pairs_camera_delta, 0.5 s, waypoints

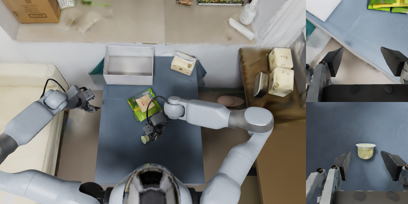R -28 188 1254, -43 55 72, -52 -80 30, 58. L -312 7 1251, 40 5 92, 58 76 -29, 70. Camera 1307, 2 -36 -93

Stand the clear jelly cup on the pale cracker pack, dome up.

R: position x=+49 y=-28 z=+15 rotation rx=-13.9 ry=-21.7 rz=+9.5 grip=+7 | L: position x=+0 y=+0 z=+0 grip=+1
